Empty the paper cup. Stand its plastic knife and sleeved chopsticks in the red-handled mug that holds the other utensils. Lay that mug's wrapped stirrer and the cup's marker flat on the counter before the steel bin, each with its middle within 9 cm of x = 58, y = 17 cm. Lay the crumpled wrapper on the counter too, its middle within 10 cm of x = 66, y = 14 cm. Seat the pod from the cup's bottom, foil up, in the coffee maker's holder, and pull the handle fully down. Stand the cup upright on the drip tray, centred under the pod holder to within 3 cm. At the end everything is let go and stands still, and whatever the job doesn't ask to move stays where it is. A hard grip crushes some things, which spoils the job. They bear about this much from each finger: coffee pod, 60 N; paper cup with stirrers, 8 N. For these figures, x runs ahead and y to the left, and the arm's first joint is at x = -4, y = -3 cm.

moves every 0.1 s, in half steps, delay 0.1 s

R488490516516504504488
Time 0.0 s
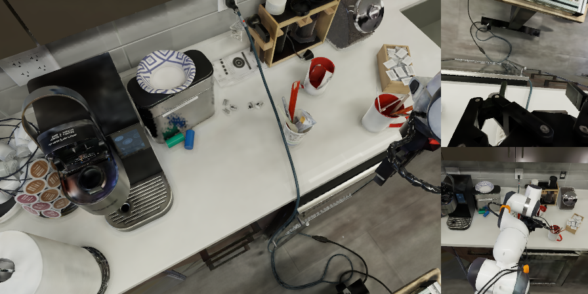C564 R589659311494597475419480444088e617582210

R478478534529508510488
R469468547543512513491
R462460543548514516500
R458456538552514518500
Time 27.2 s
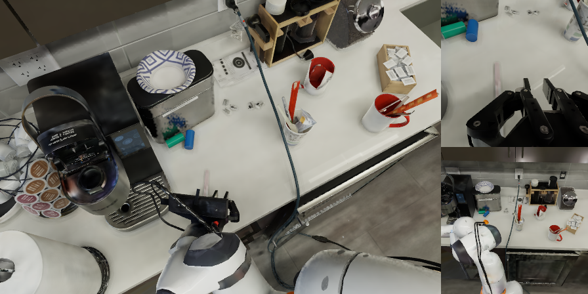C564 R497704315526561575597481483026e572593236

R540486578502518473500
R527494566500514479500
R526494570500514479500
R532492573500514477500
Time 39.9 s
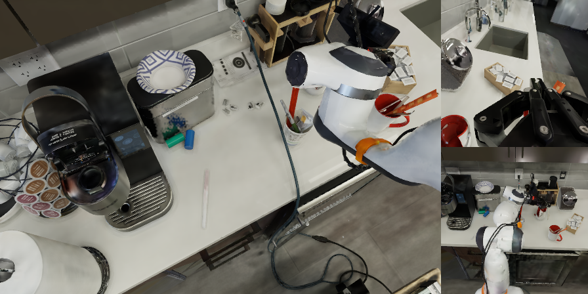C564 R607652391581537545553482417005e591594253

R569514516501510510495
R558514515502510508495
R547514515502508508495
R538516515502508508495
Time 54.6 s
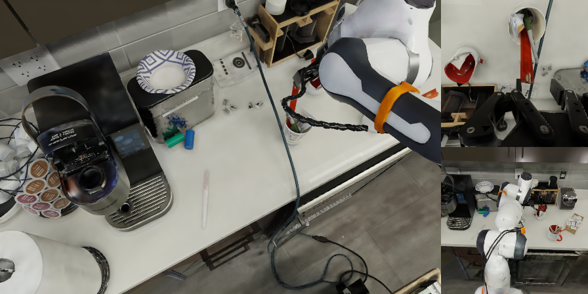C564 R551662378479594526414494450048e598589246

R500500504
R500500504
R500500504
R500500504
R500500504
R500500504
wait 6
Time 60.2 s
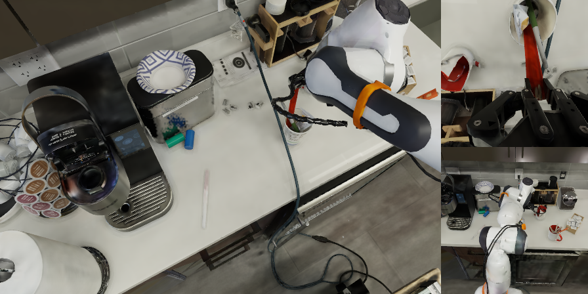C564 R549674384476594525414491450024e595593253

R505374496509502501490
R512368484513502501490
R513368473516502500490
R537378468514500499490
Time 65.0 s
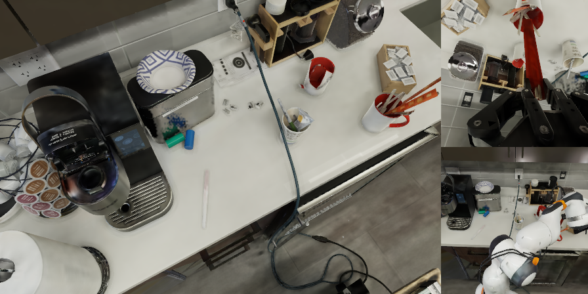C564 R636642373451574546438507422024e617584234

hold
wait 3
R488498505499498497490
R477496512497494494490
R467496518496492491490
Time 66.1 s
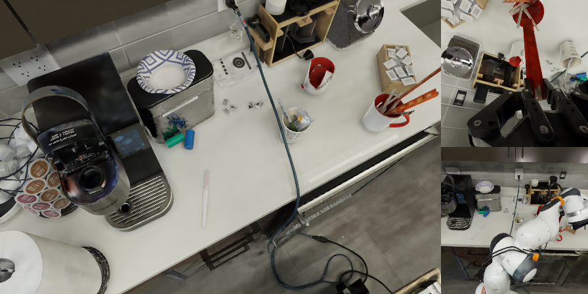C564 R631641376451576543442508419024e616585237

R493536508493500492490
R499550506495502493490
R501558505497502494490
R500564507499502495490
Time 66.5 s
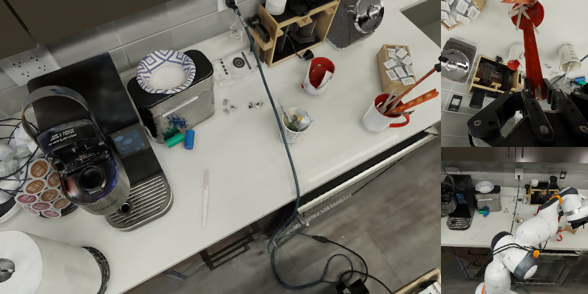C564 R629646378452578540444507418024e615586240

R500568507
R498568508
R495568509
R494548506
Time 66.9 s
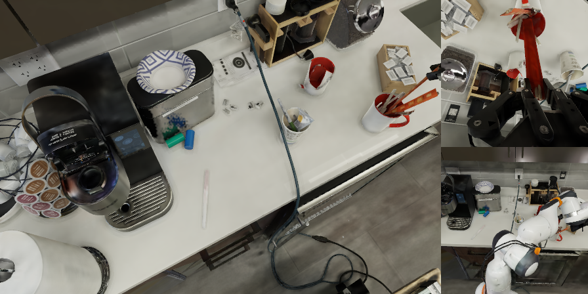C564 R630655378453580538444506418024e615587243

R494540506505502499490
R495534504505502499490
R495536504
R496538502
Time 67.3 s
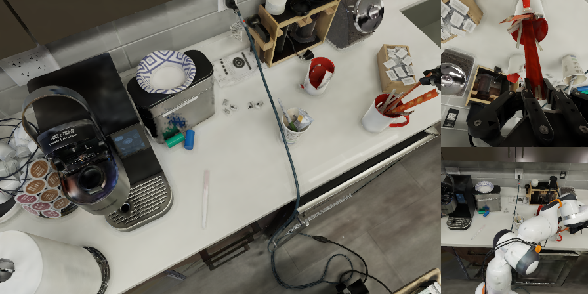C564 R630661379452579538444506418024e614588245

R495536504
R494526503
R494522503
R495520501
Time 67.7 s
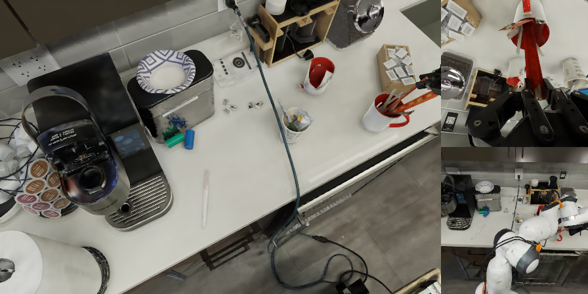C564 R630665380452579538444506418024e614588247

R496522502
R496526502
R496524502
R496518502
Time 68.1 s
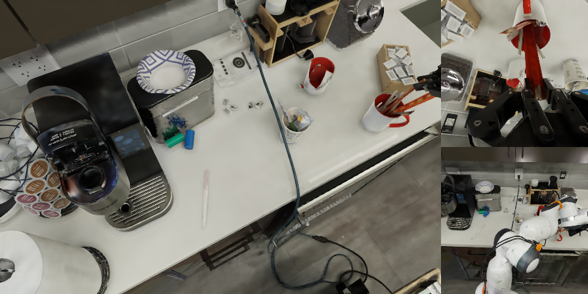C564 R630667380452579538444506418024e614589247

R496512502
R496506500
R496504500
R496504500
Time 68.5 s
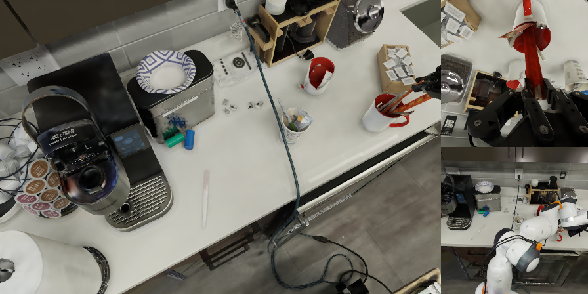C564 R630669380452579538444506418024e614589248

R495504497
R496500495
R497496494
R500492493
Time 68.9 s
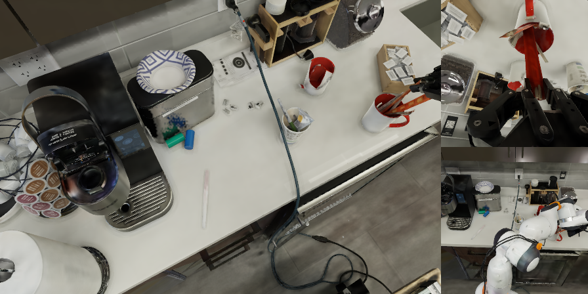C564 R629670381454579540443508418024e613589248

R499492495
R500494496
hold
hold
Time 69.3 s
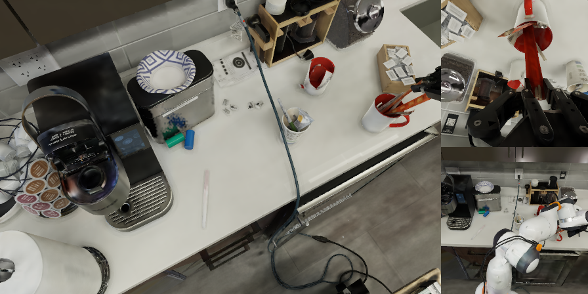C564 R629669380454579540443508418024e614588247

hold
hold
hold
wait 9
R501502503499500497518
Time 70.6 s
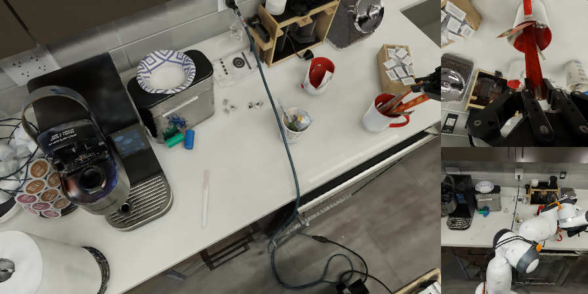C564 R629669380453579540443508418024e614588246

R501502503499500497518
R501502503499500497518
R501502503499500497511
hold
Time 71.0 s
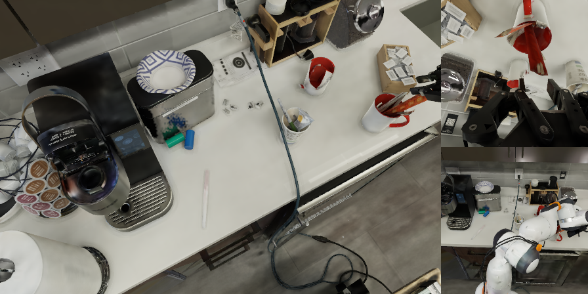C564 R629669380453579540443508418040e614588246

hold
hold
hold
hold
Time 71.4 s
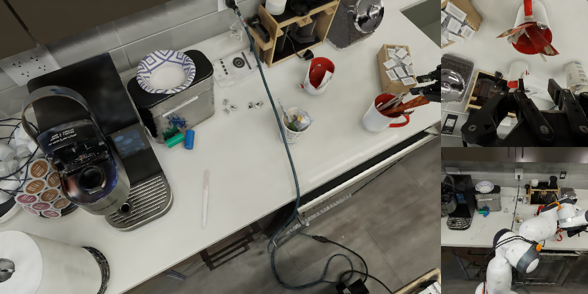C564 R629669380454579540443509418042e614588246

hold
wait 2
R508462491
R513424482
R482430478496504500500
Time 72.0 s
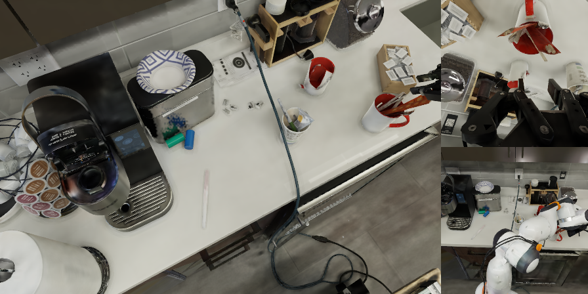C564 R630668380455580540443510418042e614588246

R444446473493504500500
R432472470492504502500
R415498472490504501500
R409514473491506499500
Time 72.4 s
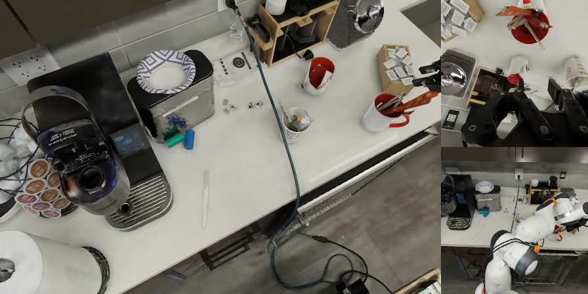C564 R625660380458582539442509419042e613587243

R406522474491506499500
R400524473491506499506
R401522471491508499506
R404520470492508498500
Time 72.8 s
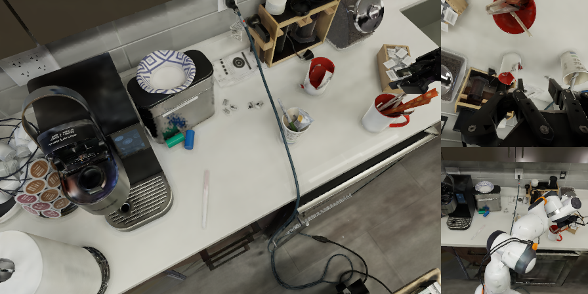C564 R613663380460584536441507420043e611586242

R407520470492508498500
R408520468492508498500
R409520469490508497500
R409520469490508497500
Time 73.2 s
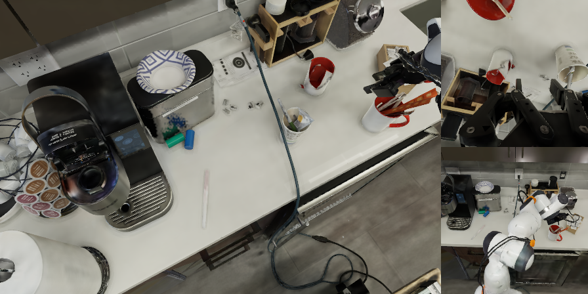C564 R598667380464587534438505421048e608586241

R410520472490508497500
R411522474490508497500
R413526475490510497510
R414528481490510497510
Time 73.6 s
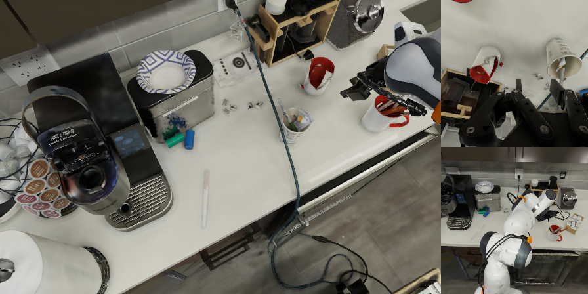C564 R583670378467589531436503423048e605586241

R415532484490510497508
R416534486489508496500
R415534491490508494500
R421530494490508494500
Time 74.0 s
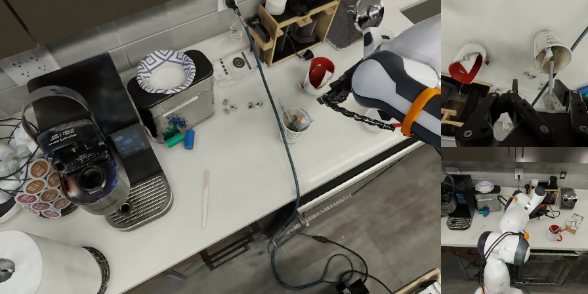C564 R567674375470591528434501425058e602587242

R443520499493508496500
R453518501495508497500
R464514502495506497500
R467514502495506497500
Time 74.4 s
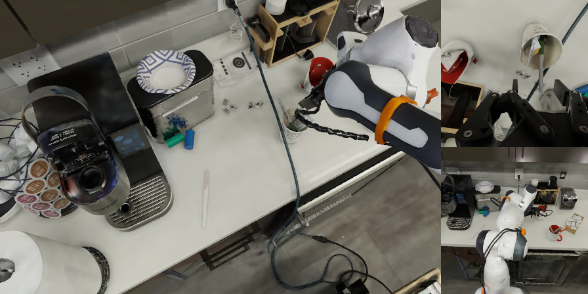C564 R556677375473593526432500427058e598588245

R468512500495504497500
R472512500494504499500
R478510499494504499500
R483510497494504499500
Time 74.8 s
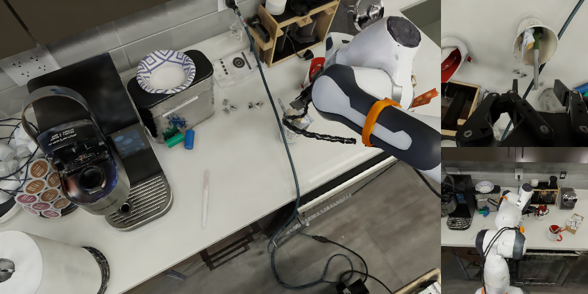C564 R551678375474593525431500428058e596589246

R486510497494504499500
R487508495494504499500
R487508495494502499500
R492506493495502497500
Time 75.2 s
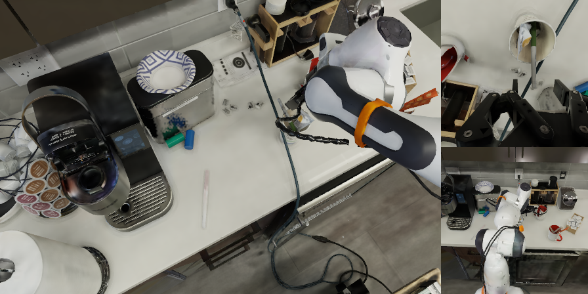C564 R548679376475594525430500429058e595590247

R497506494
R501504494
R502504492
R504504493
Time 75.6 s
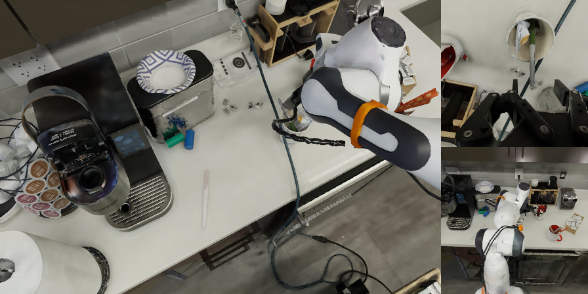C564 R547679376476594525430501429058e594590248

R504504493
R504504493
R503502495
R504500498
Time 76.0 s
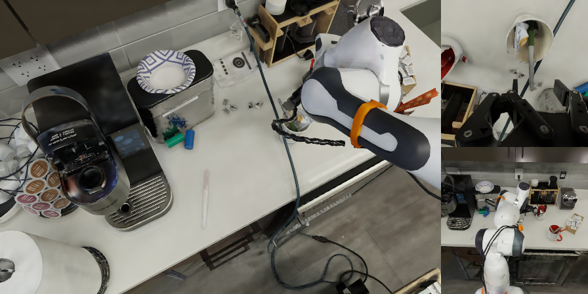C564 R547680375476594524429500429058e594590248

R503500499
hold
R504500500
R504500500
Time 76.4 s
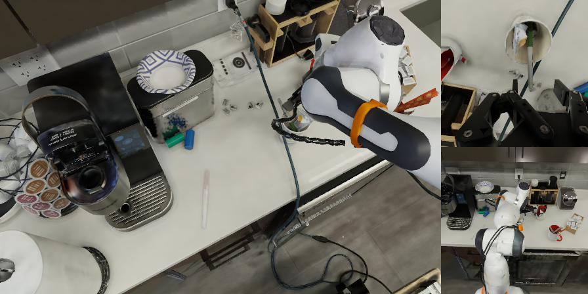C564 R547680375476594523429499429058e594590248

hold
hold
hold
hold
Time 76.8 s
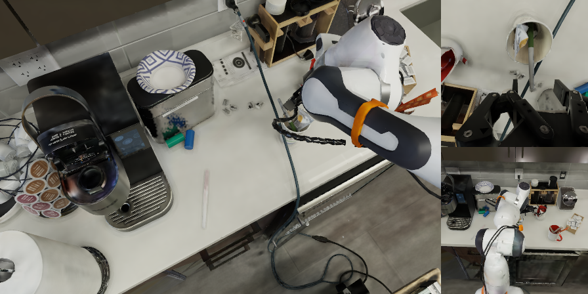C564 R547680375476594523429499429058e594590248

hold
R488520509
R477536517
R471542523
R467546525
R469540526
R472534525504500505500
